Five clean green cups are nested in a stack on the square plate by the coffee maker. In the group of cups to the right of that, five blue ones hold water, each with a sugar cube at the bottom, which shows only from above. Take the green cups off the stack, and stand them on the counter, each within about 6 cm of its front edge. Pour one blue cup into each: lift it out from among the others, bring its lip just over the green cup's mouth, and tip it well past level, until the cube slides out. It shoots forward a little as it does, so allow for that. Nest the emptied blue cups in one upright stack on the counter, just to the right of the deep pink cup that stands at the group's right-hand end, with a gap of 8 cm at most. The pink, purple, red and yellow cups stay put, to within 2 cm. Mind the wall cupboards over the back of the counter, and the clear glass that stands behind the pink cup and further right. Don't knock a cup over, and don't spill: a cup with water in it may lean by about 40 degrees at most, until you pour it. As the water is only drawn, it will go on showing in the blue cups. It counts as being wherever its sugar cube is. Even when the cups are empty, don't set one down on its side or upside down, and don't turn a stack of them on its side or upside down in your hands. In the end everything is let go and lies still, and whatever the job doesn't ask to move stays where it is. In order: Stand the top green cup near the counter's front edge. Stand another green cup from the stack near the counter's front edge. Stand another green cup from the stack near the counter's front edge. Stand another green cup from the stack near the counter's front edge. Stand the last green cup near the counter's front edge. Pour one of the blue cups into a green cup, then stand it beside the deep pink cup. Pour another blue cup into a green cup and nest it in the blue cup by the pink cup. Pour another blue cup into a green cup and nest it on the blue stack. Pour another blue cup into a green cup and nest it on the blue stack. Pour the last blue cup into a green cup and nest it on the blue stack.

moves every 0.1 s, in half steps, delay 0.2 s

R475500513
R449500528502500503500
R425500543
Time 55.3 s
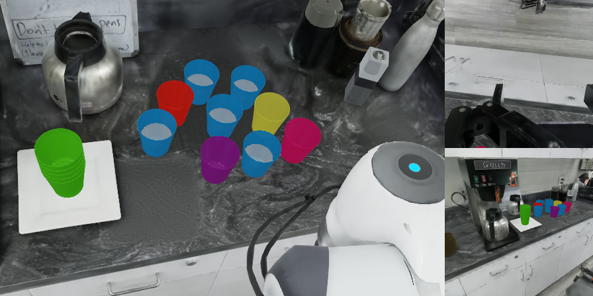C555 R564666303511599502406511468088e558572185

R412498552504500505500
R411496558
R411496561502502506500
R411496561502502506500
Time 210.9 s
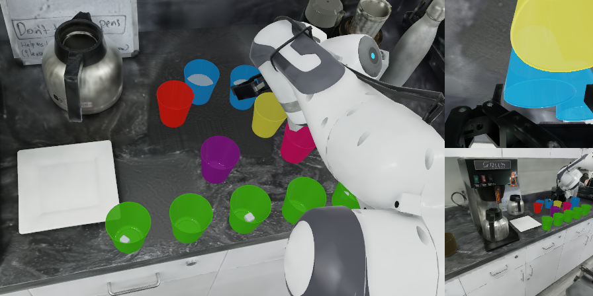C555 R545696425459579546425500434088e559601287

R500510517
R500508517
R501508514
R501506512
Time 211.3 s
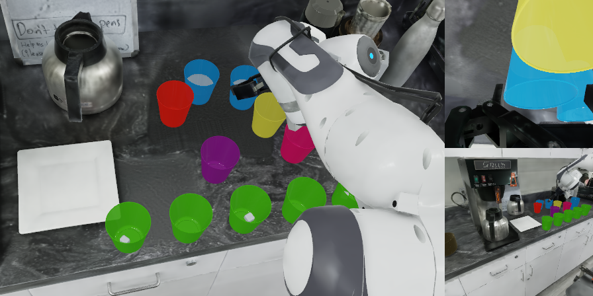C555 R545697425459579546425500434088e559601288

R500504507
hold
hold
hold
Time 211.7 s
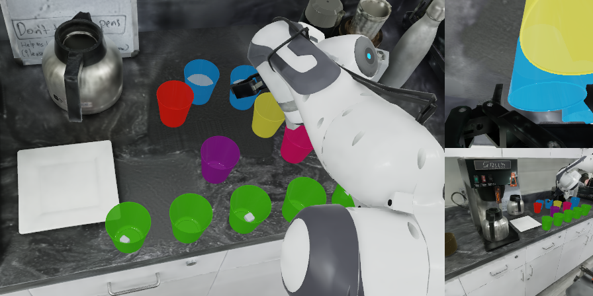C555 R545698427459578547425500434088e559603289

hold
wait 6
R500498497499498498460
R500500497499498498460
R500498497497498500460
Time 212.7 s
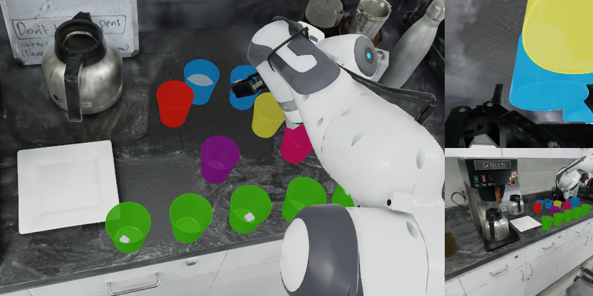C555 R545698427459578547425500434087e559604289

R499500496498500501460
R499502496498500501460
R499502496498498501460
R499502496498498501460
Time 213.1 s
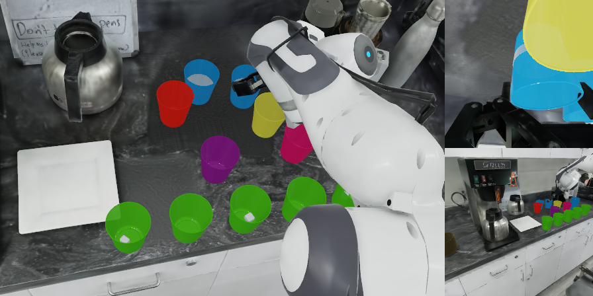C555 R545697428460579547425501434074e559603289

R499502496
R499502496
R499502496
R499502496
hold
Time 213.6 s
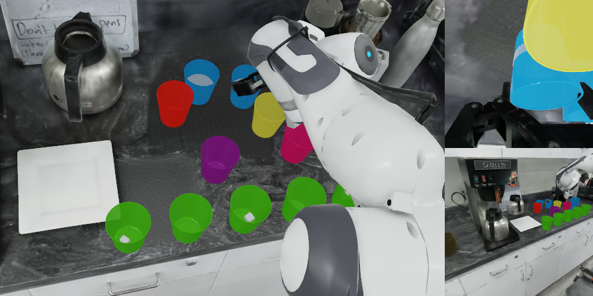C555 R545697427460579547425501434074e559603289

hold
hold
R498480501
R500458503
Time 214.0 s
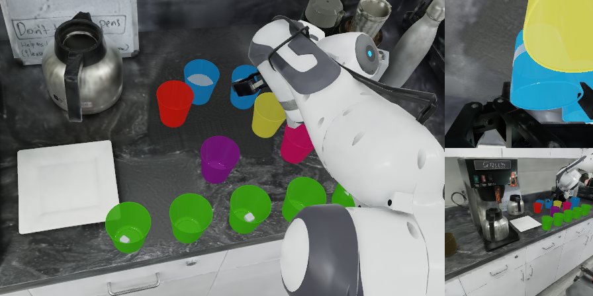C555 R545697427459579546425500434074e559603289

R499432506
R502404509
R500386510
R499380508
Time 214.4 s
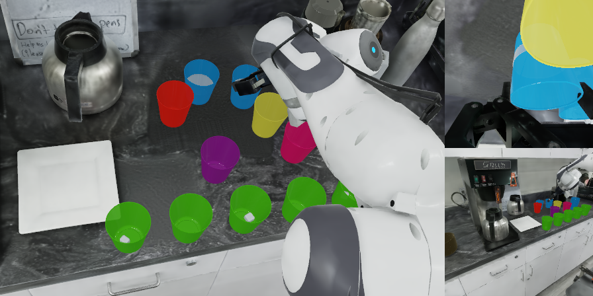C555 R545695426458579545426499433074e559602288

R499382506
R502386503
R509398486
R517408470503498498490
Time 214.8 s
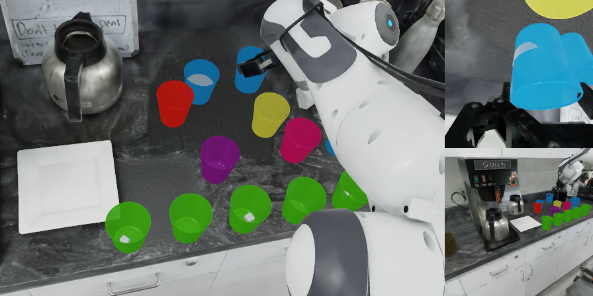C555 R545680427458579545426499433074e559597284

R528430447503496498490
R535450427502494499490
R542470412503490498490
R542480405503488498490
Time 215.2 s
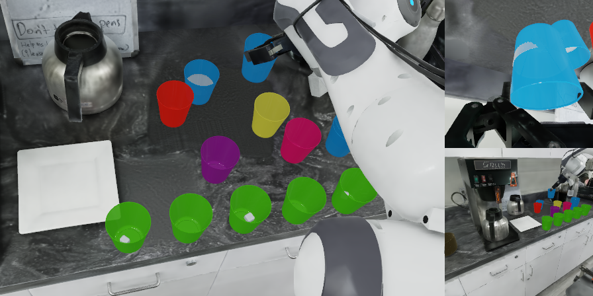C555 R548669423458579544426499432074e559591280

R536484404506488501490
R532484405506488501490
R529484404508488501490
R528484407508488501490
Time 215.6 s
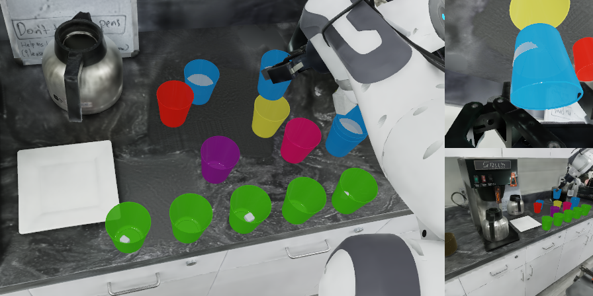C555 R555669411457580541430498429074e561584272

R528482407508488501490
R528482407507488500490
R530482409509488498490
R529482411510488500490
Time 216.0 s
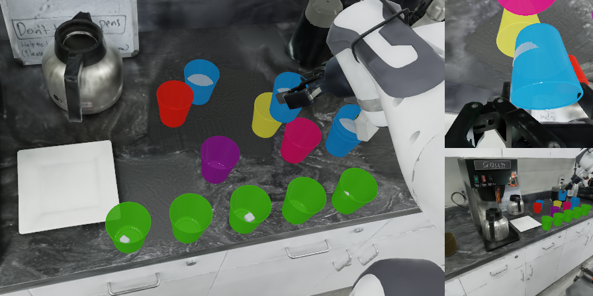C555 R561670398454580538433497425074e562578264

R529482411510488500490
R532482412510488500490
R535484412509490498490
R536484414508490497490
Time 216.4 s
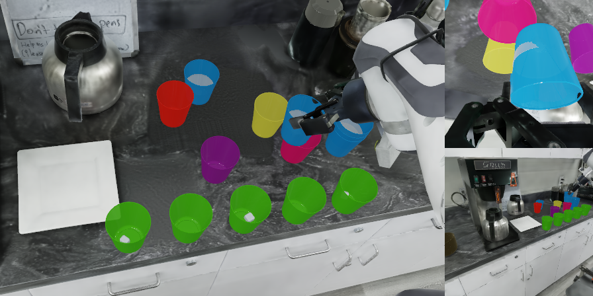C555 R567671385451580535438497422074e563574257

R537484416502490489490
R537484418497488480490
R540486416491488472490
R540486416489488468490
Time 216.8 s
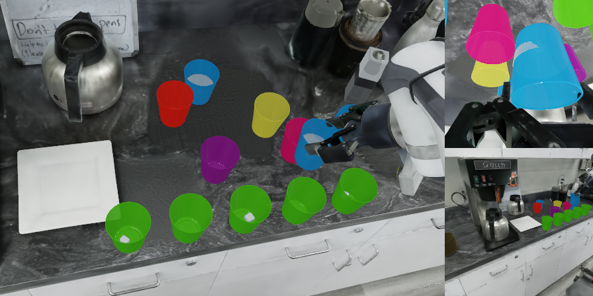C555 R573671372451581532441496419074e562571250

R526484441492492476490
R525484447493494478490
R526486454493496478490
R528488454493496478490
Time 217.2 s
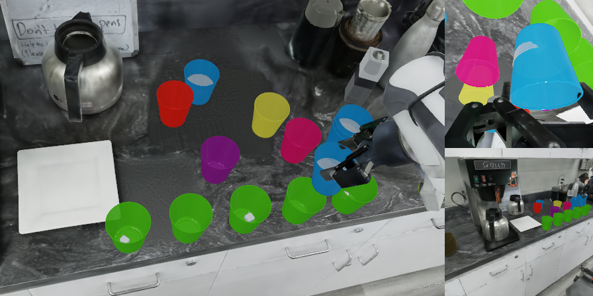C555 R578672360459588523447497416074e560568243

R520484470497498482490
R517482475498498484490
R517482480499498486490
R516482481499498486490
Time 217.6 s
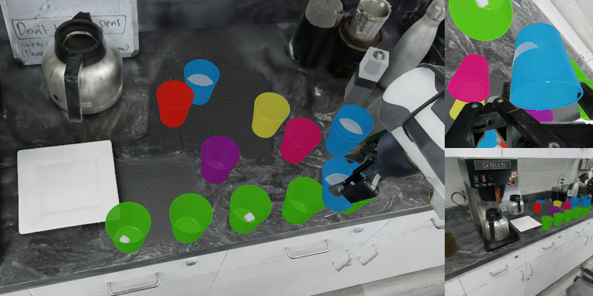C555 R581673353466592517449497414074e559567240

R515482484501498487490
R515482487501498487490
R513482488501500487490
R514482489501500487490
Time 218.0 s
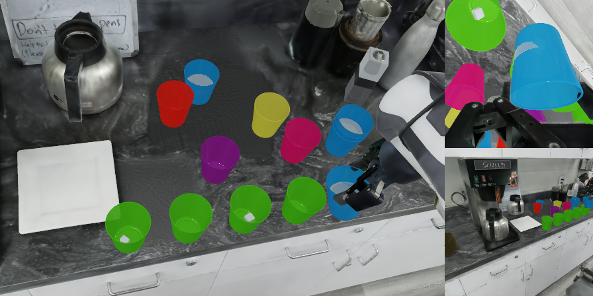C555 R583673349470594514450497413074e558567238

R513482491502500489490
R510480497503500490490
R507480502504500492490
R505480506505500494490
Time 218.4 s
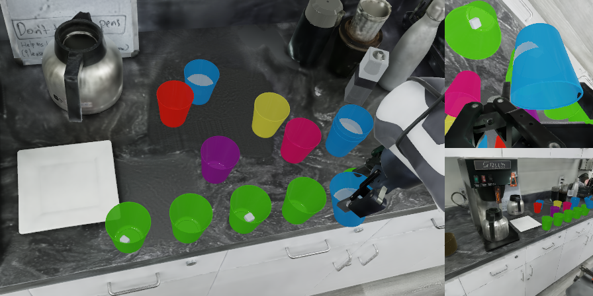C555 R584674346473596512451497413074e558566236

R504480509505500494490
R504480509505500494490
R504480509505500494490
R503482510506500495490
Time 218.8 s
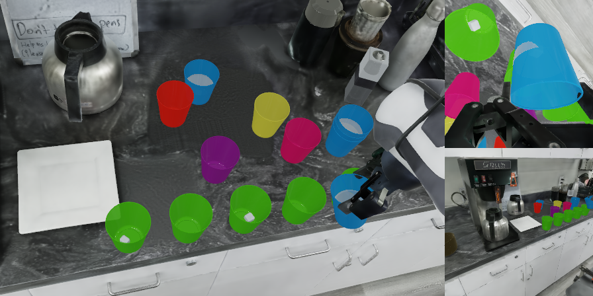C555 R585673346474596512451497413074e557566236

R503486510505500496490
R502494509
R503502508
R504506505
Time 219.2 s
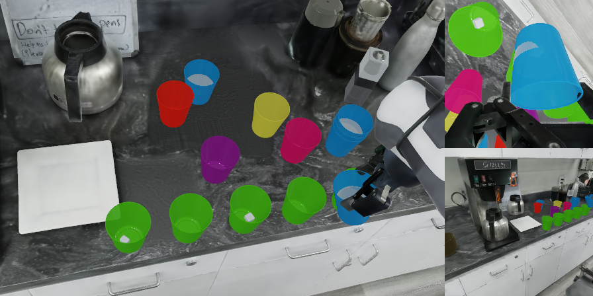C555 R585671346475596513451499413074e557566234

R502506503
R504506502
R501506502
R501504502
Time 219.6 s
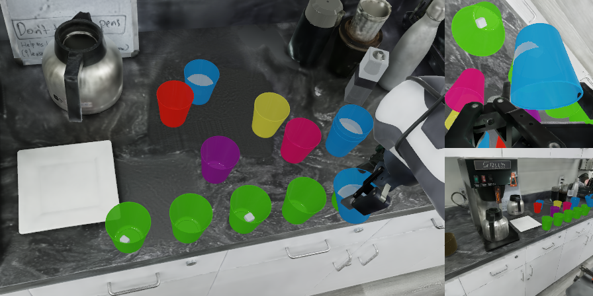C555 R585670347476596514451500413074e557566234

R500504503
R500502503
R501502504
hold
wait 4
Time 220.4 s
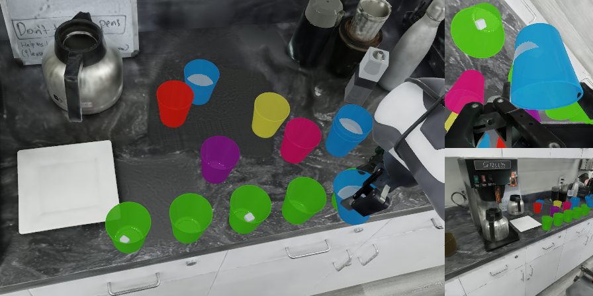C555 R585671347476596514451500413074e557566235

hold
R501518502492500486490
R501540502484500472490
R500560503477502462490
R494572505476502458490
R492560506475502456490
R494546505475502456490
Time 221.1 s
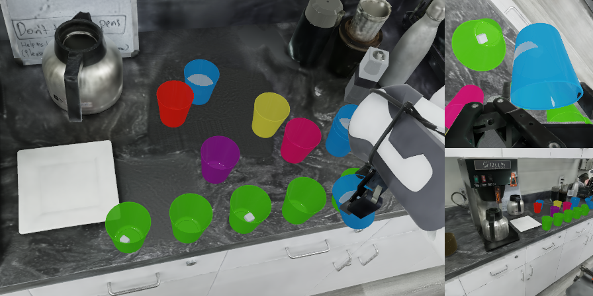C555 R586676346490599506451500413074e557566237

R495524506474502455490
R495508506474504455490
R495498504471504454490
R495494504471504454490
